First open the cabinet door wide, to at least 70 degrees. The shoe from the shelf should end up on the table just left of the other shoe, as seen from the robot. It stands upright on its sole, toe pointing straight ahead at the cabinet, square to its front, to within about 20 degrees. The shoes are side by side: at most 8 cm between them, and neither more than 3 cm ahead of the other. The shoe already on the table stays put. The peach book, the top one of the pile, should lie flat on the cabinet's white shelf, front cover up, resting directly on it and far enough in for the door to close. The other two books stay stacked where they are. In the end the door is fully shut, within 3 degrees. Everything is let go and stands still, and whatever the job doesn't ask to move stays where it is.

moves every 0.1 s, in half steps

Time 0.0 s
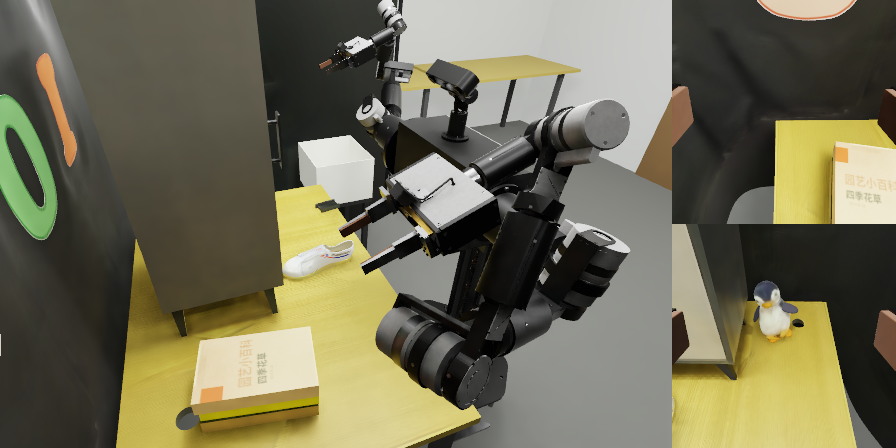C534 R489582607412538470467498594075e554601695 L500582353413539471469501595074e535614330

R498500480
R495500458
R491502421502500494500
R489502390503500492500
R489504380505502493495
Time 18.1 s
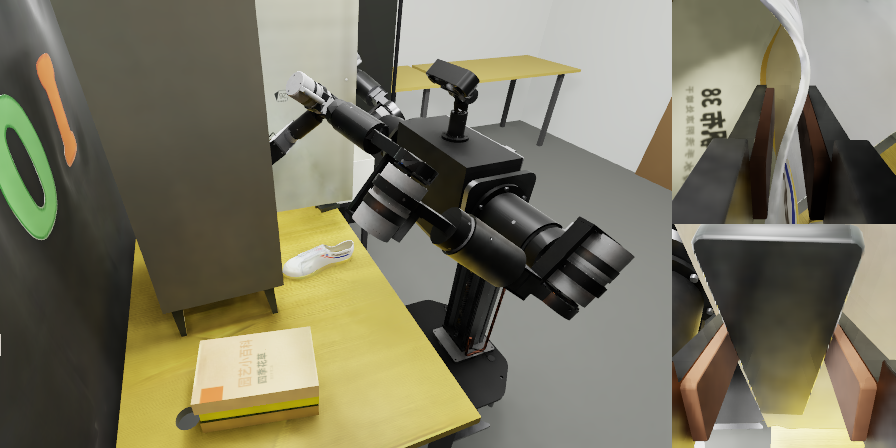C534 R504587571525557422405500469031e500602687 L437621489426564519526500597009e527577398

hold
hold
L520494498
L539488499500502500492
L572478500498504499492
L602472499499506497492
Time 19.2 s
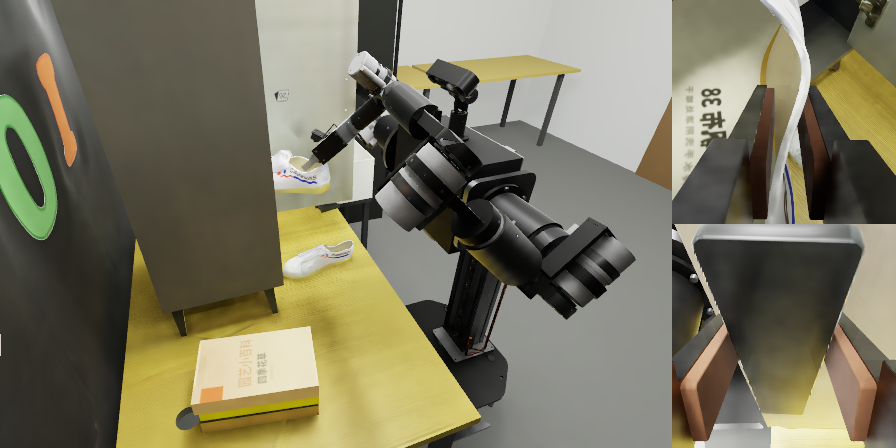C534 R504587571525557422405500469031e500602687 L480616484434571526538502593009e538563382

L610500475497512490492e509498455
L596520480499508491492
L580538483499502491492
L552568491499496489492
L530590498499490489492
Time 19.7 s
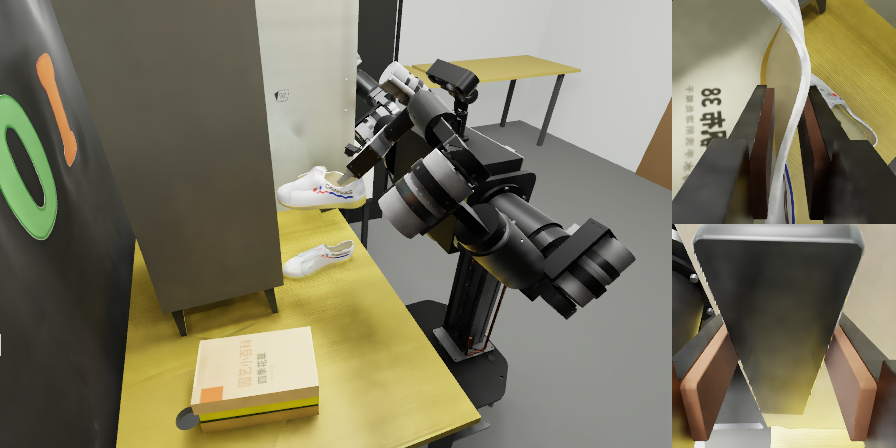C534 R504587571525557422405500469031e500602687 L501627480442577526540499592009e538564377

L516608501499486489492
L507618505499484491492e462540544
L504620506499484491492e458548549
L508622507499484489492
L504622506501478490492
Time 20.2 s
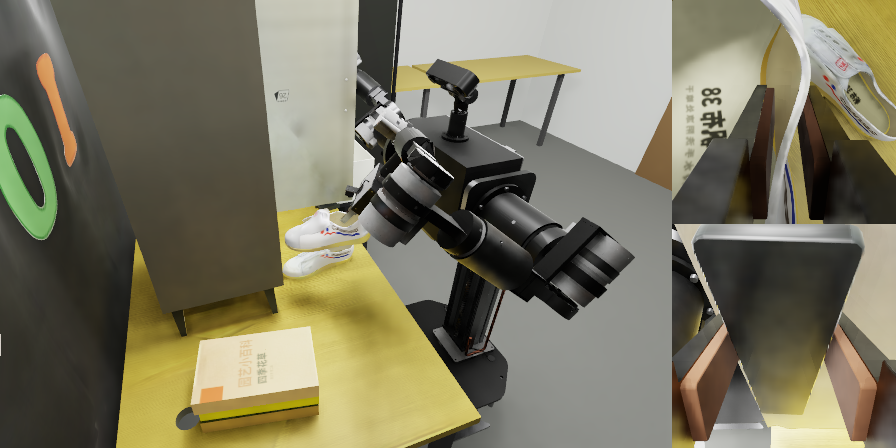C534 R504587571525557422405500469031e500602687 L503658481445582517524496597009e529574389

L502622507503476492492
L501622509506472496492
L501620509508466496492e464574566
L500616506508466496492e466586562
L503612510508470496492
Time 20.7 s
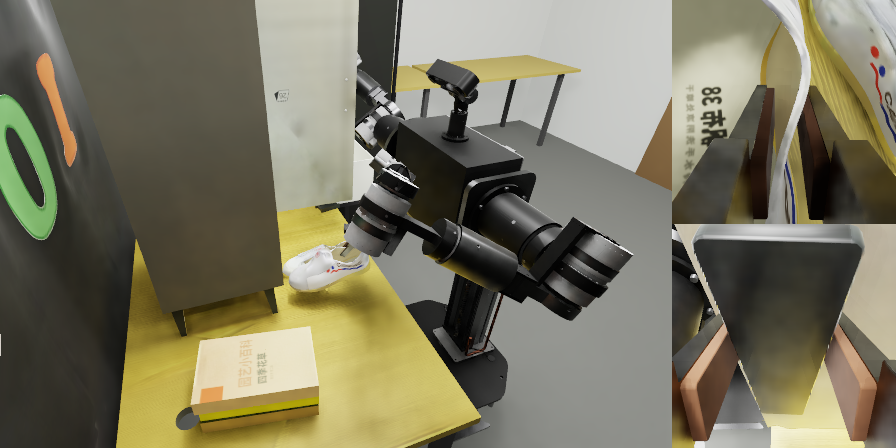C534 R504587571525557422405500469031e500602687 L503690483445583506494489599009e521592404

L506584508503482499492
L509558510e460640499
L515550512
L517548512e482632492
L512534508
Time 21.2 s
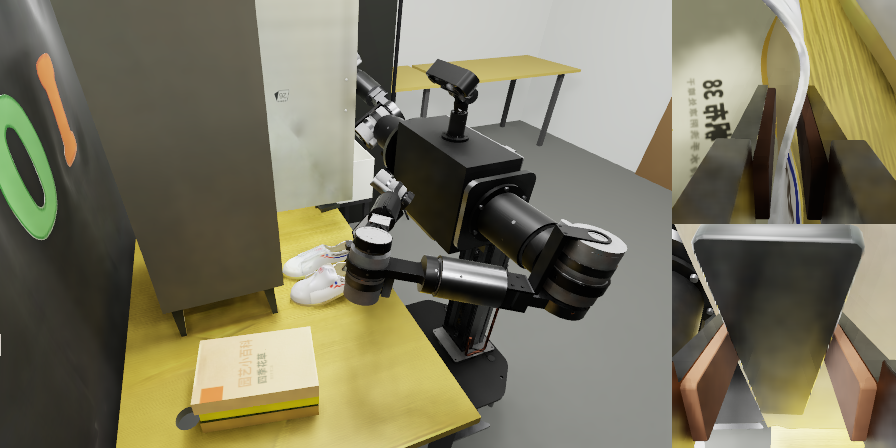C534 R504587571525557422405500469031e500602687 L504704485445583504489489599008e514623406

L511524506e498552499
L503510503503498499527e500516500
L502504501503498499527
L500502500500500500513
hold
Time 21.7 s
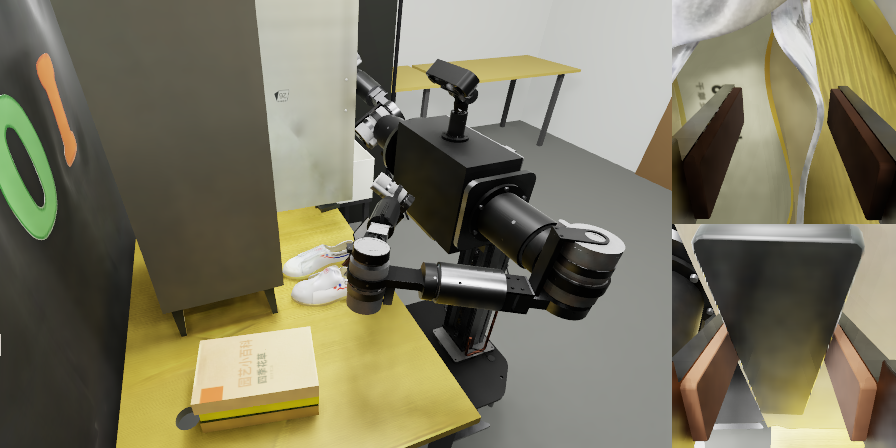C534 R504587571525557422405500469031e500602687 L505706486445584504489488599033e514628406

hold
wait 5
L504482495
L508466490
L509438480502498501500
L509416469502494501500
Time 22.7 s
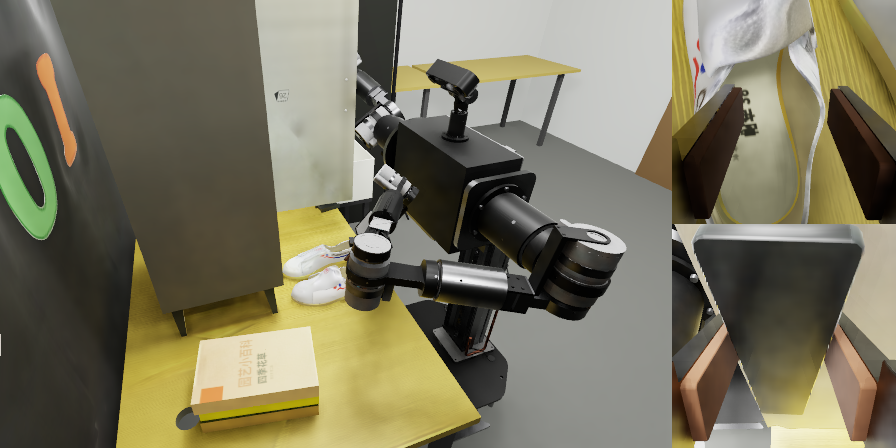C534 R504587571525557422405500469031e500602687 L507696482445584504487487598033e513624403

L492410444506480500500e497474454
L477412426510470501500e498478438
L466416414514462503493
L459416405514456503493
L459422405514454503493
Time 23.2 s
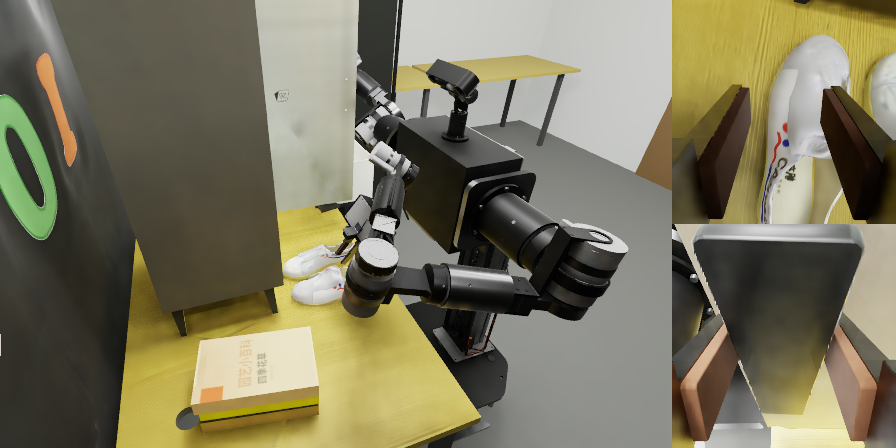C534 R504587571525557422405500469031e500602687 L499673460444583494456477587026e514616386

L459424405516454503495
L459440410515454505494
L460454414515454505500
L459472422514452507500
L460488427514450509500
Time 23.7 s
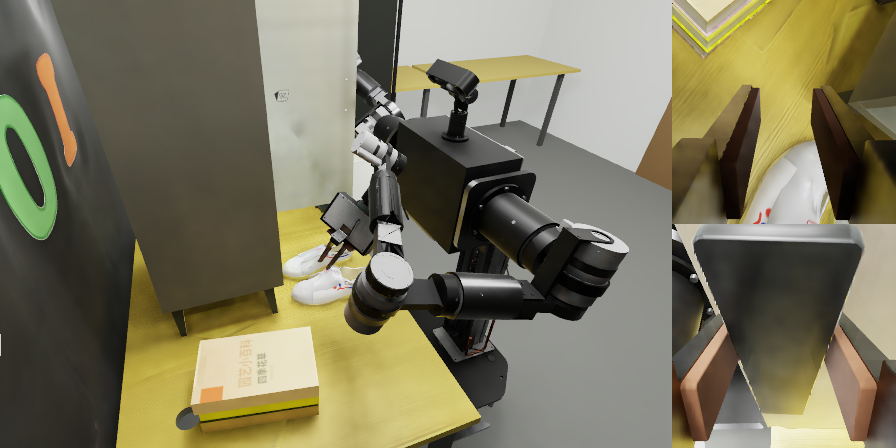C534 R504587571525557422405500469031e500602687 L489661439445582482428465560020e516612371

L460504431514450509495
L462516434513448511495
L461522436511448510495
L463524436512450508500
L463524436513448511500
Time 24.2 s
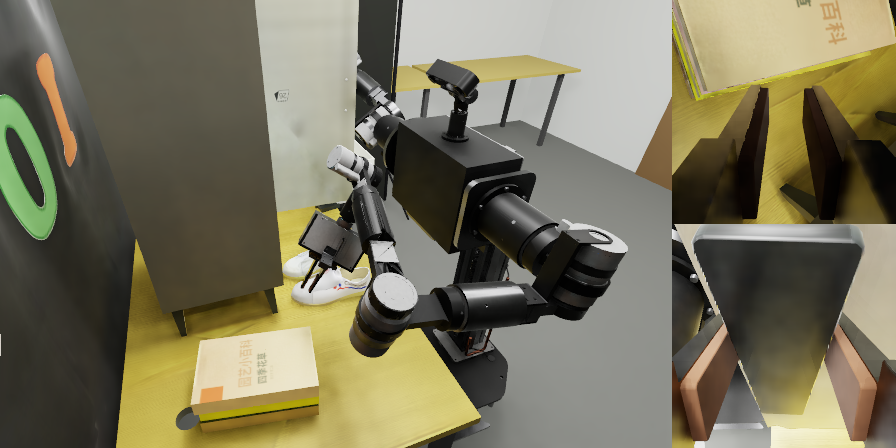C534 R504587571525557422405500469031e500602687 L478665420451580464413451510013e517618364

L461522436513448511500
L463522436513450511500
L463524436513448511500
L462524438514448509495e502540488
L462524438513448511495e501540490
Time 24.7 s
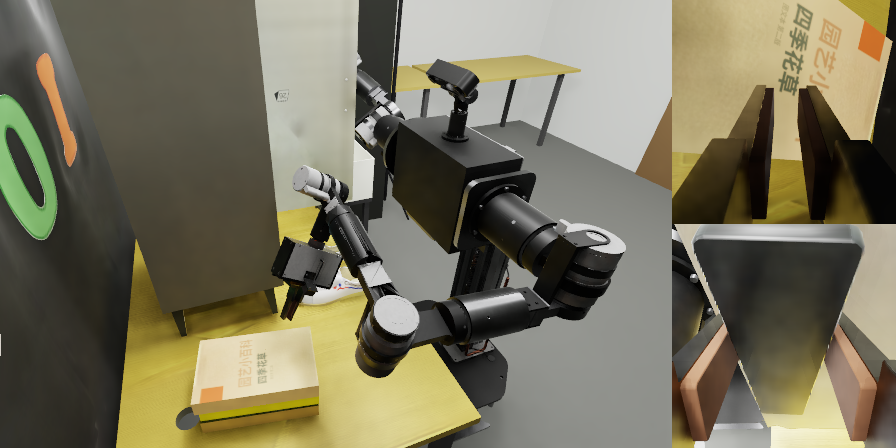C534 R504587571525557422405500469031e500602687 L467671403463580453426444462008e518626359

L464526439513448511500
L465524437512450508500
L462522438514450509500
L462522438513448511500
L469526432511452510493
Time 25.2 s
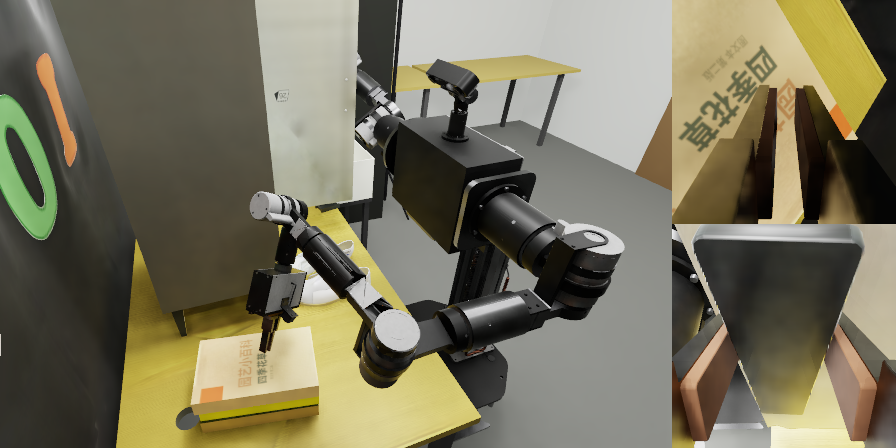C534 R504587571525557422405500469031e500602687 L457677386479583449460445427003e520632356

L474528428510458508493
L490532412507474505500
L506536398503488503500e534542433
L510530417e530538445
L510522446
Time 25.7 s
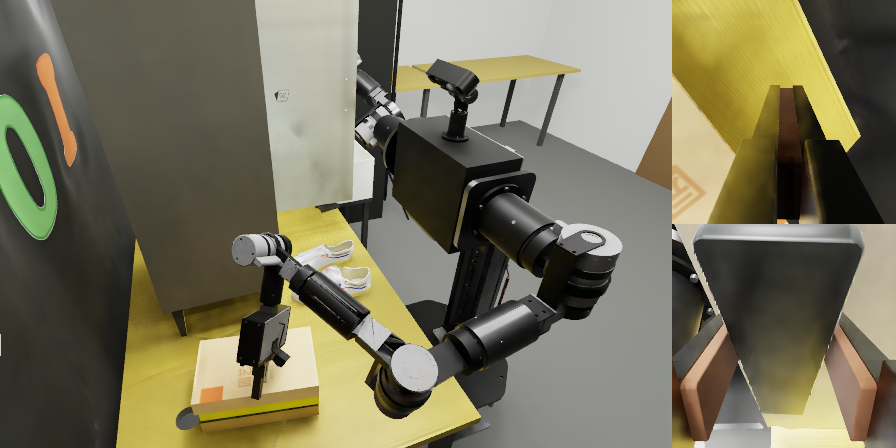C534 R504587571525557422405500469031e500602687 L456685364485585449475447419000e525639346

L505510474
L503502492
hold
hold
L499510502
L499520502
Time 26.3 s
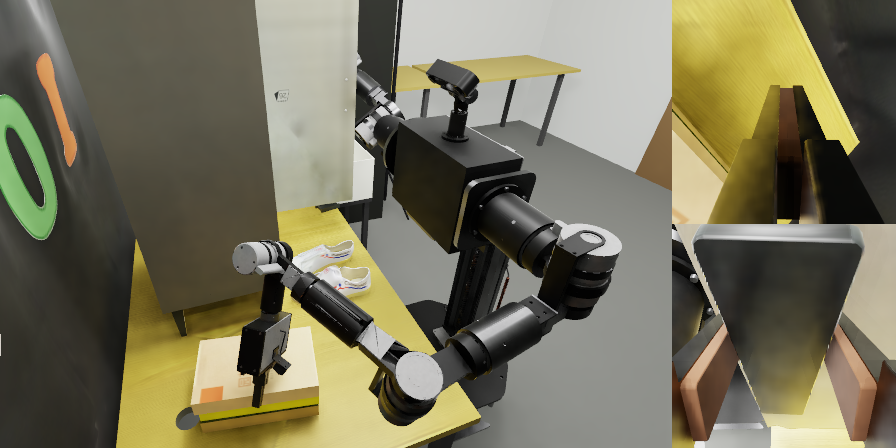C534 R504587571525557422405500469031e500602687 L456687362485585449475447419000e526641343

L501536503
L503550503
L503546510
L500538517
L496520535
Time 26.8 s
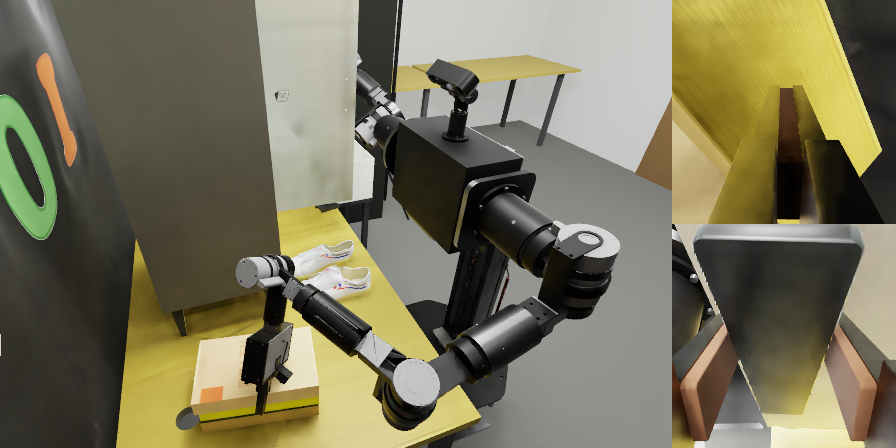C534 R504587571525557422405500469031e500602687 L456697365485585449475447419000e526646346

L496506549
L496500556500498500500
L497500558500496500500
L498500544
L496500528e490510528
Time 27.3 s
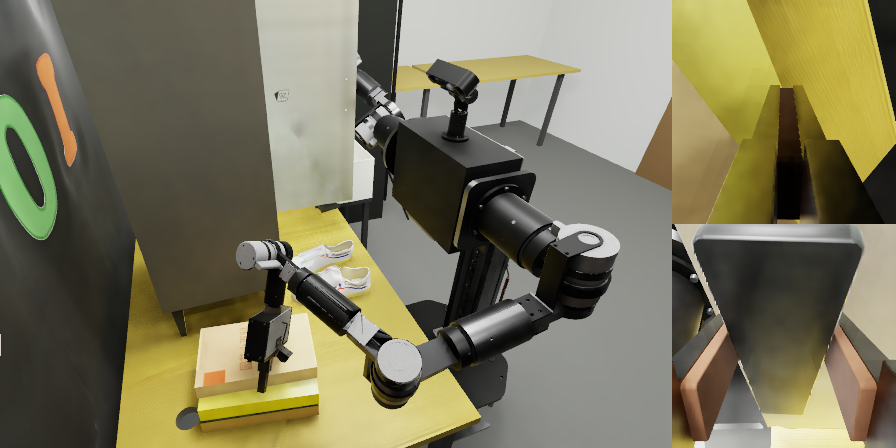C534 R504587571525557422405500469031e500602687 L455697377486585449477447419000e522646355

L497500514e494510517
L500502506
hold
hold
L503484499
L502464494
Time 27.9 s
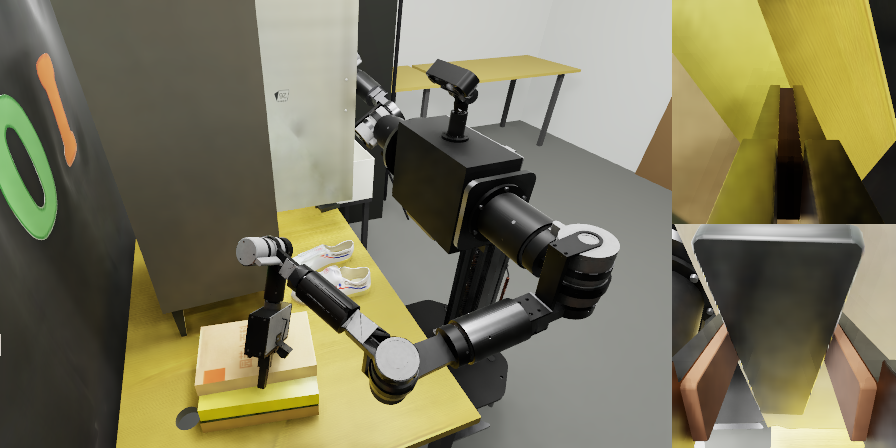C534 R504587571525557422405500469031e500602687 L455695378486585449476447419000e521646356

L504440501497506501514
L507426509495514502508
L512440532491532507513
L516460552488544511510
L518468559486546510518
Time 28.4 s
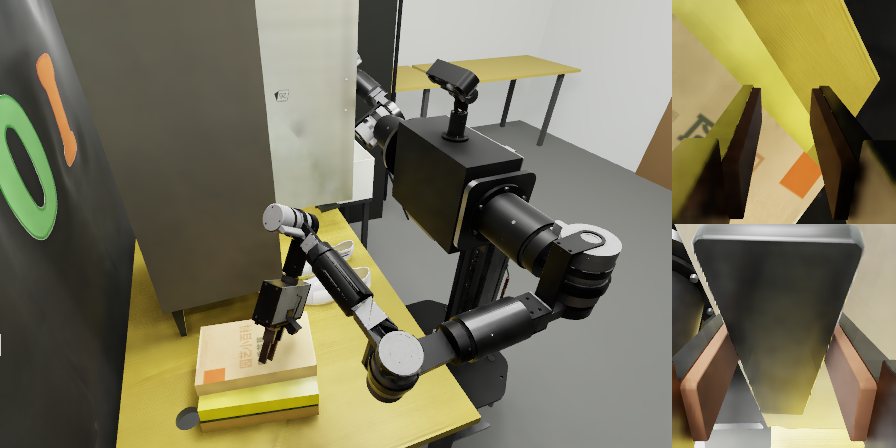C534 R504587571525557422405500469031e500602687 L458680387468580449460439431024e521640354

L520468560486548510514
L519470562485548512519e501502496
L519470562485546512515e500502500
L527482569488534511518
L533490571488526511513
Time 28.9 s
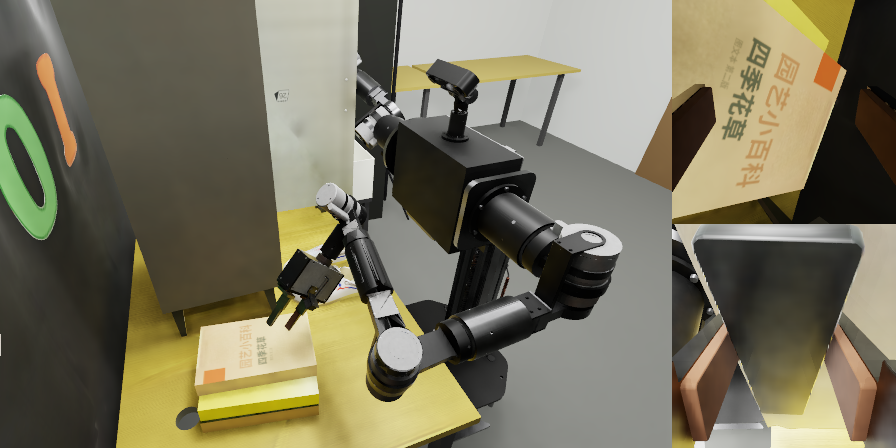C534 R504587571525557422405500469031e500602687 L464674404441568457445427459058e520639357

L538502581490512511510
L542512587490500511506
L548526595490492509507
L551534596492484510505
L541548578492488512505
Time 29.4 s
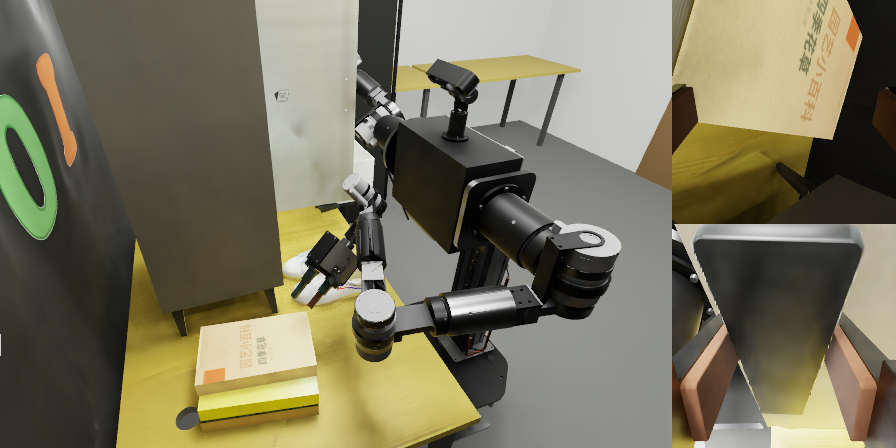C534 R504587571525557422405500469031e500602687 L476679426437558447455418464071e514643382

L530558555492492512500
L516570527490496509500
L504580508490500509500
L501562498494500506500
L503540499496500505500e499496510
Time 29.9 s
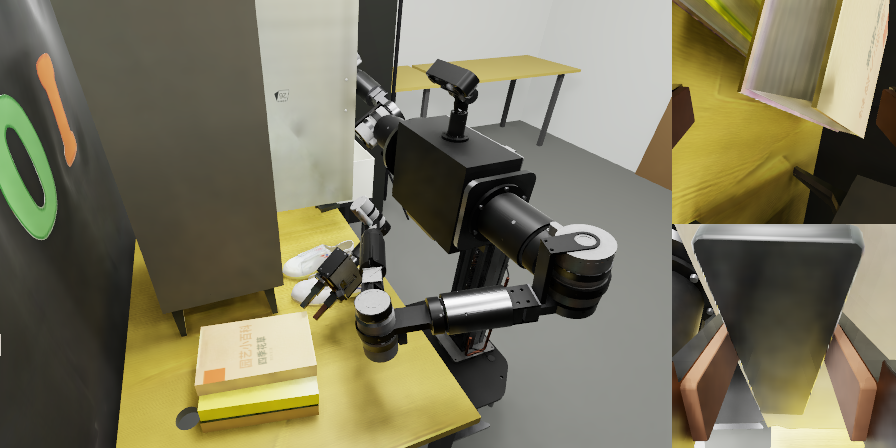C534 R504587571525557422405500469031e500602687 L479695431434549442463413469073e516653393

L502518501e495482509
hold
hold
hold
L494500494497500503500
L488500487494500506500
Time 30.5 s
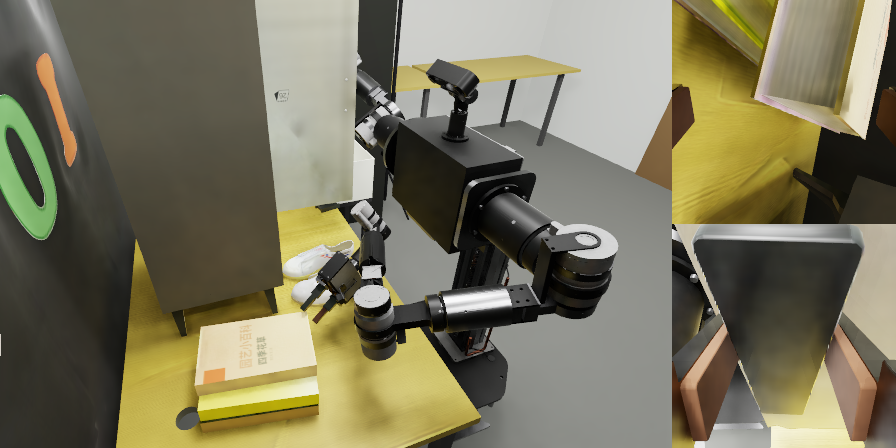C534 R504587571525557422405500469031e500602687 L478698431433545441466411471073e515651394

L476500477487502514500
L469500468482502521500e494470506
L470500471479500523500e493468519
L473498474479500524500
L482500483485502518500
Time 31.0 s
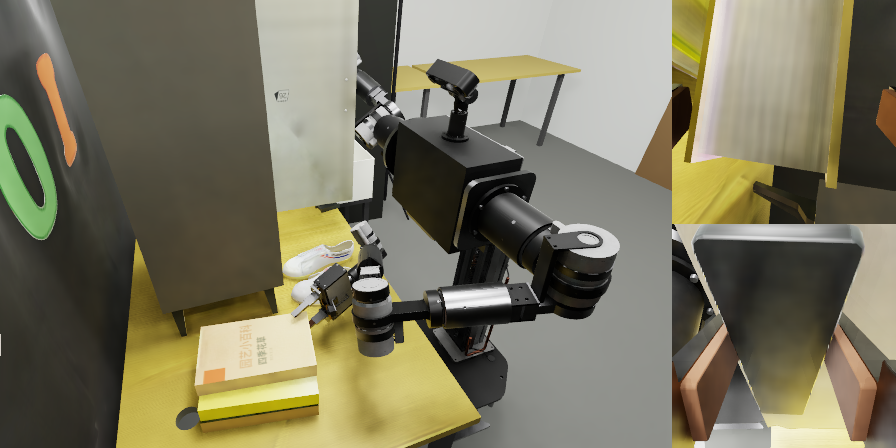C534 R504587571525557422405500469031e500602687 L471698424426521436484402486073e514647397

L490502492490500511500e497484527
L495500496494500506500e498482523
hold
hold
hold
hold
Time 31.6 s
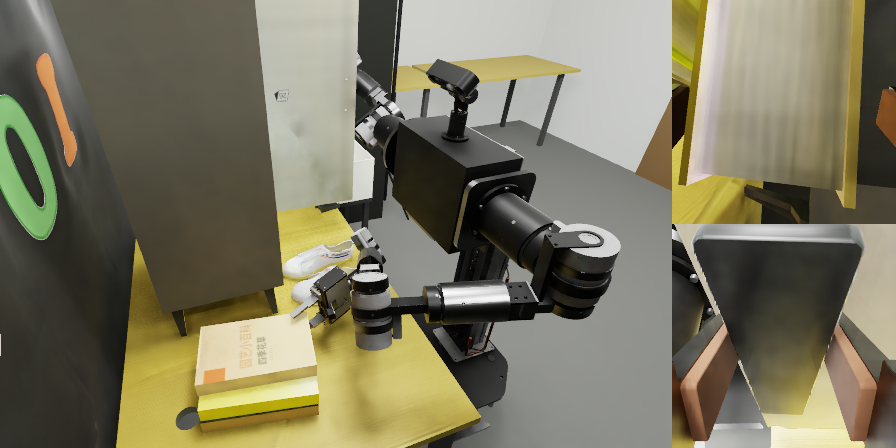C534 R504587571525557422405500469031e500602687 L470698423425516436487401490073e514645400

L500500500500500500460
L500500500500500500460
L500500500500500500460
L500500500500500500460
L500500500500500500460
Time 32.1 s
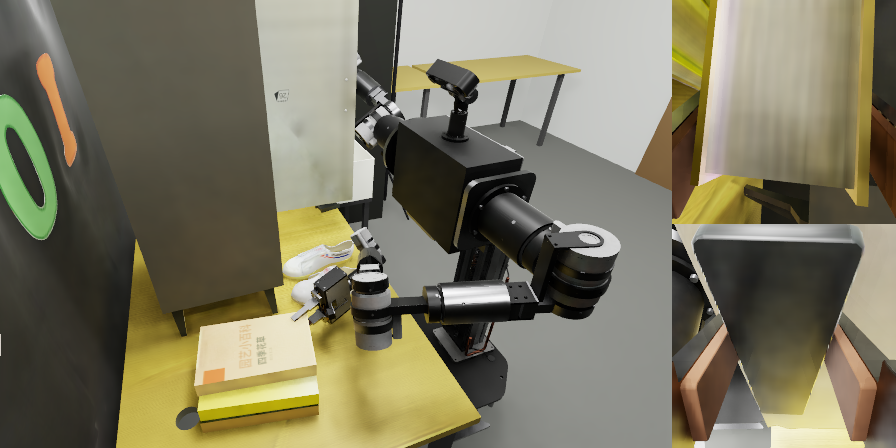C534 R504587571525557422405500469031e500602687 L470698423425516436487401490047e514645400

L500500500500500500460
L500492500
L500482500
L500462500
L500446500e494452500
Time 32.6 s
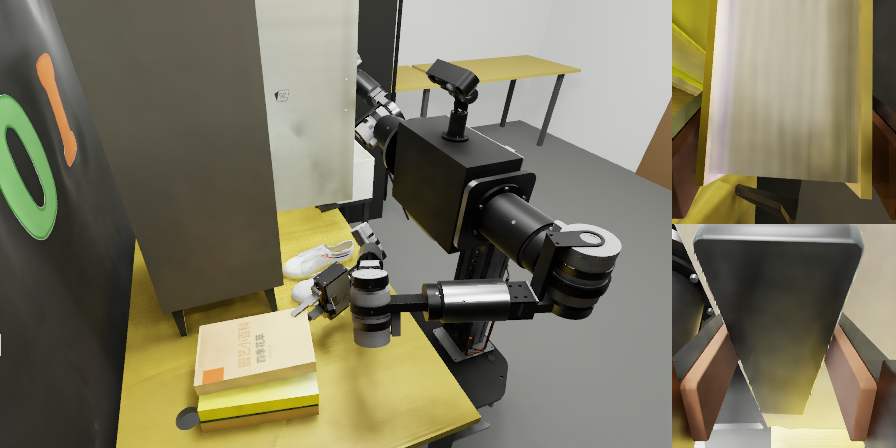C534 R504587571525557422405500469031e500602687 L470692423425516436487401490043e514641399

L499442502500500500460e494448498
L499442502502500501460
L500458500502500501460
L498470499499500502460
L498486499499500502460
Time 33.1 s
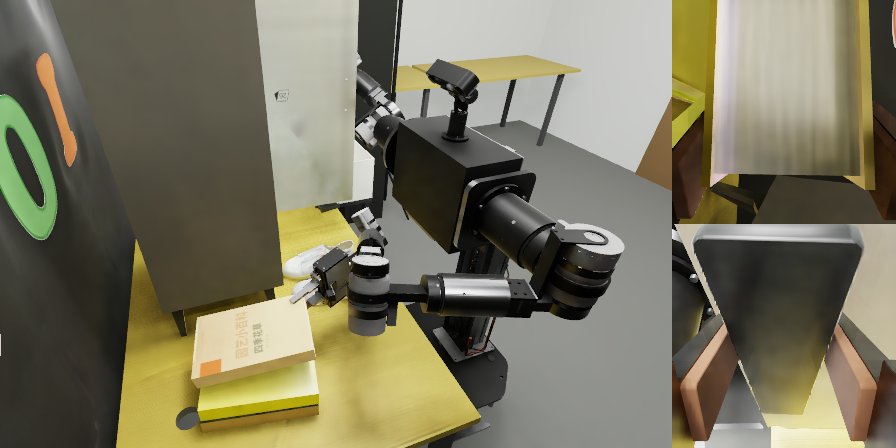C534 R504587571525557422405500469031e500602687 L470681423425516436487401490041e513632398

L500496500
hold
hold
L510484501504502495490
L520468503505504491490
L537438502509506486490
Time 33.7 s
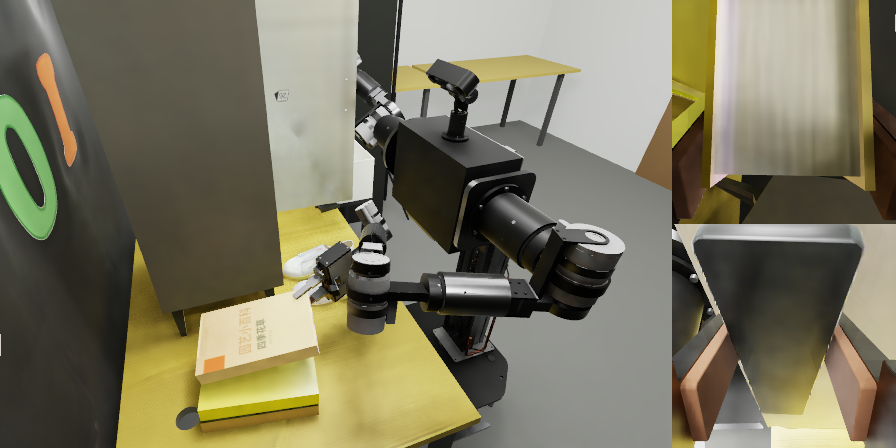C534 R504587571525557422405500469031e500602687 L472678423425520437484402488041e513629396

L551414505515510480490
L557404505519512477490e502458450
L560404504517510476490e504466457
L559408506517510476490
L557404507518512479490
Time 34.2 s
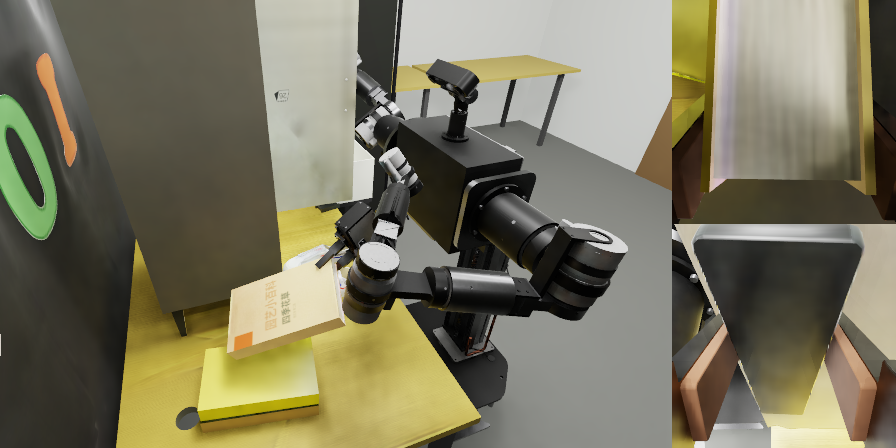C534 R504587571525557422405500469031e500602687 L490651425427548451459412476041e514615385

L556402509516514478490
L555402513515516476490
L551402518515520476490
L550400521512524477490
L549398523510526476490e528412480
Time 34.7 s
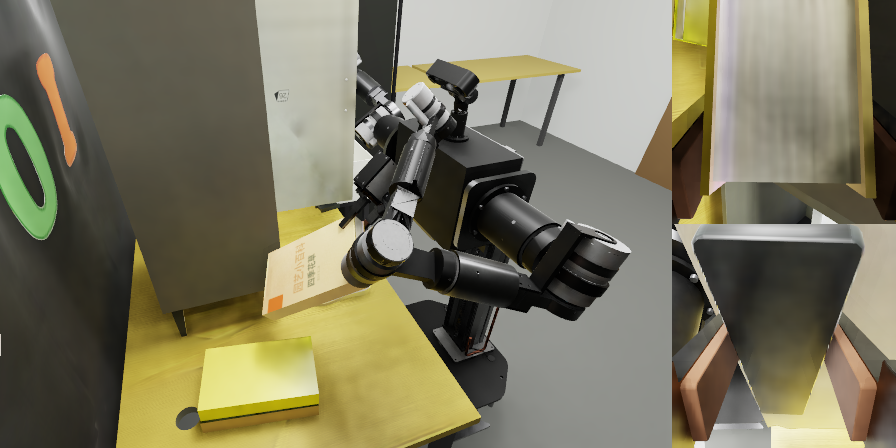C534 R504587571525557422405500469031e500602687 L504625429434570472435428476041e517600381

L547398525509526475490e533408478
L541400527508526477490
L537404534509528480490
L520420551505530485490
L505432570504530489490e530440512
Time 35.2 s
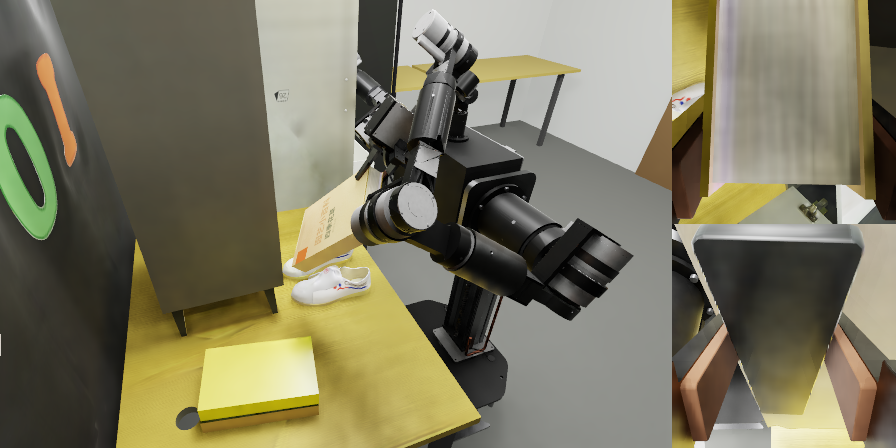C534 R504587571525557422405500469031e500602687 L513601440444583493418444492041e524583381

L489444587503532492490e530444519
L476452593501532498490
L472460598500530500490
L471462602500530500490
L463466601501530504490e522468535
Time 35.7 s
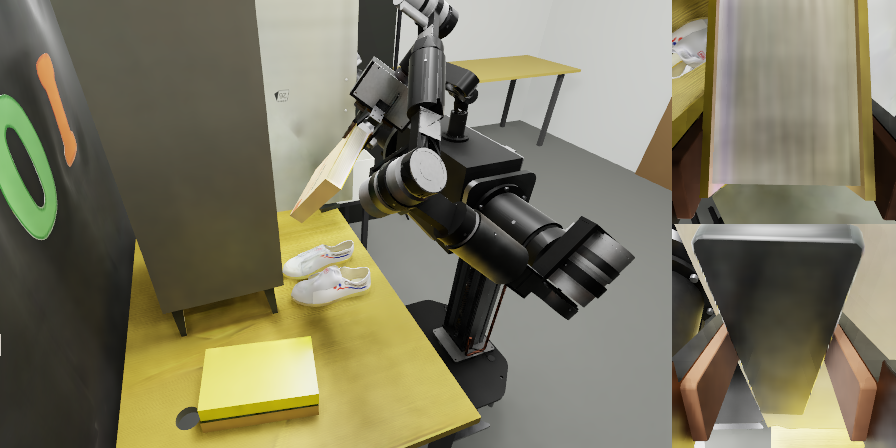C534 R504587571525557422405500469031e500602687 L506589467446583511418445517041e528574391

L457470599503528510490e522468527
L449474592506524515490
L446478595507524517490
L441486583507522517490
L439494572506520519490e500500506
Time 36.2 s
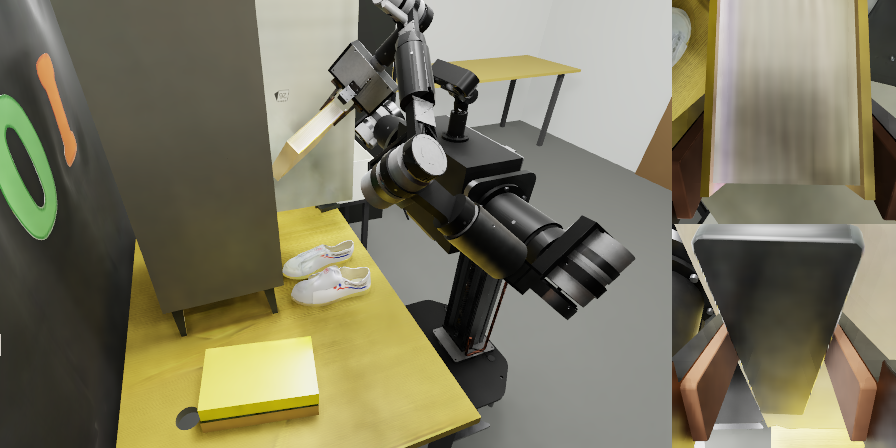C534 R504587571525557422405500469031e500602687 L491584492439573529433432531041e529573397

L430510537510514520490e492512470
L422522500511510523490
L416538473511508523490
L412548455513506524490
L408554455515500524490e473576414
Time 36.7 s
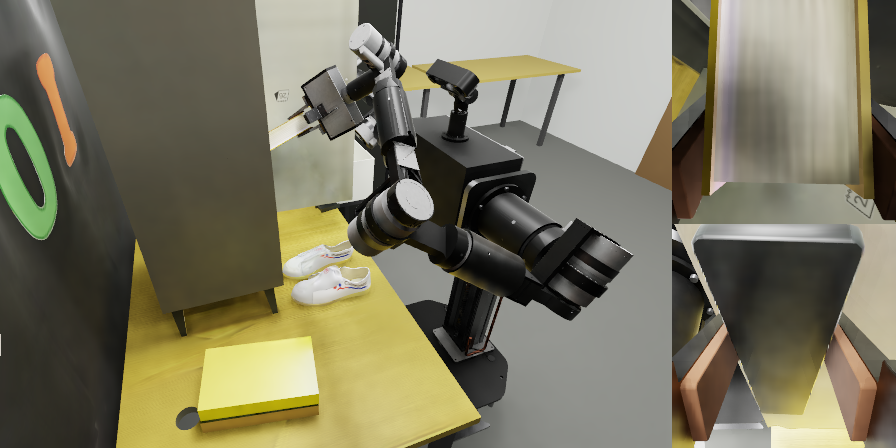C534 R504587571525557422405500469031e500602687 L472590490428556541452417529041e523584384

L407556462513496524490e480572430
L405558474511492523490
L405560488511486523490
L411560495512486521490
L414562498510486520490
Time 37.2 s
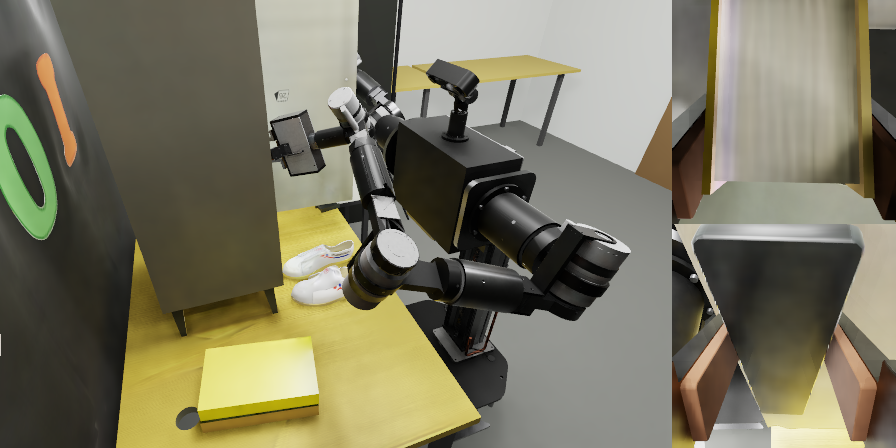C534 R504587571525557422405500469031e500602687 L444607484413532538471405514041e517604375

L427564496509488518490
L443564495507492515490
L460550493505496510490
L477538494
L487524495501500503490e502500494
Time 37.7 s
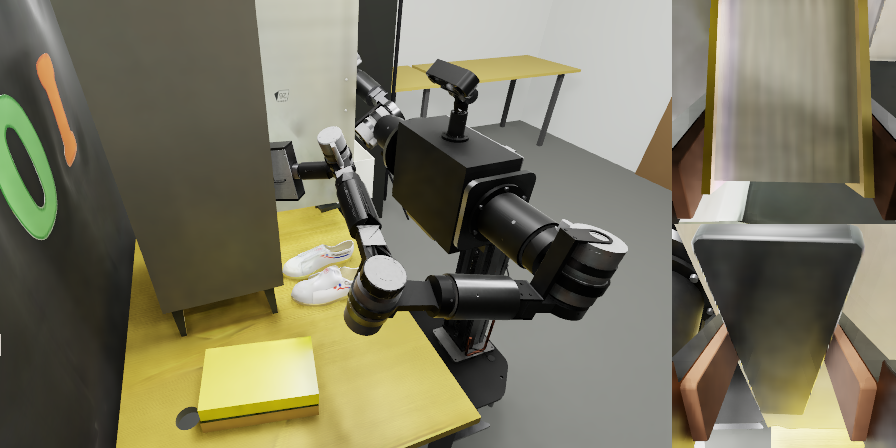C534 R504587571525557422405500469031e500602687 L432620483409521535480402508041e515617375

L491514497e502486494
L494504498
hold
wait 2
L500504500
L500506500499500497490
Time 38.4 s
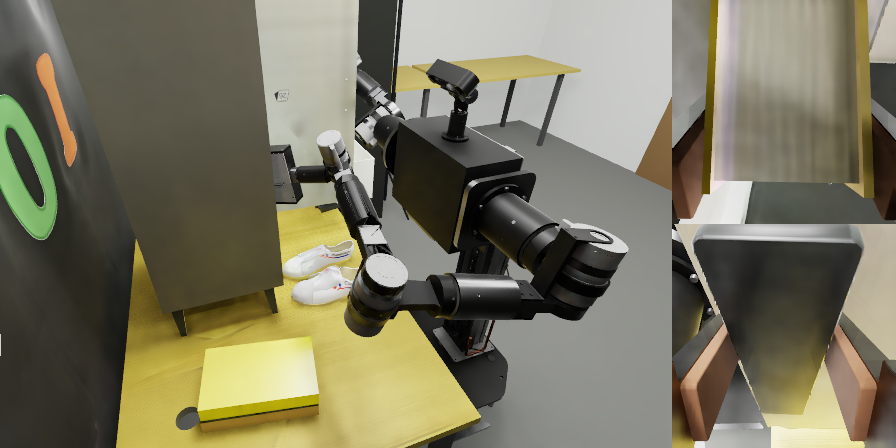C534 R504587571525557422405500469031e500602687 L431621483408520535481402508041e515615375

L500512500498500493517
L502518501497500490517e503476503
L502520501494500485529e504468506
L503514499491500482515
L504512501490500480505
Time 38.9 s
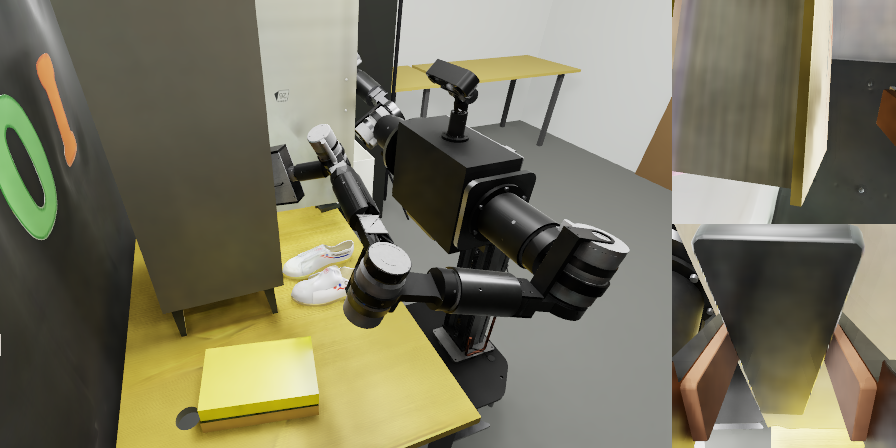C534 R504587571525557422405500469031e500602687 L432626483412535533468406513074e516609376

L504512501491500476500
L517508500495500483500
L530502500498500493500
L536500500
L539498499
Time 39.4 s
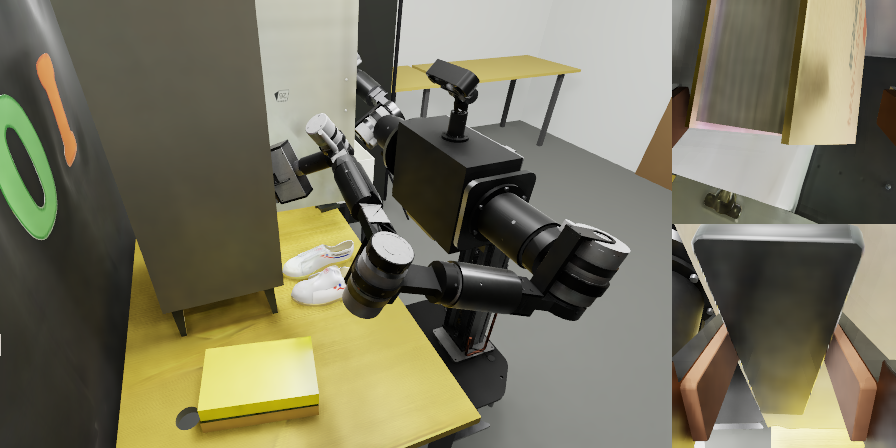C534 R504587571525557422405500469031e500602687 L437628483416545532458411516074e517605377

L551494507
L561492515
L569480520
L576468520500498500500
L560470517
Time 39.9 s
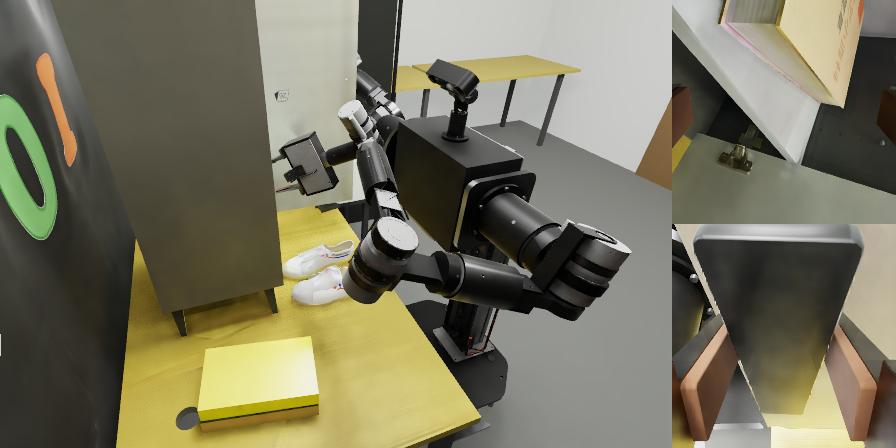C534 R504587571525557422405500469031e500602687 L455623486416545530458411515074e518599379

L540476512
L520488505
L506496502
hold
hold
R504500495 L513496488498498499500
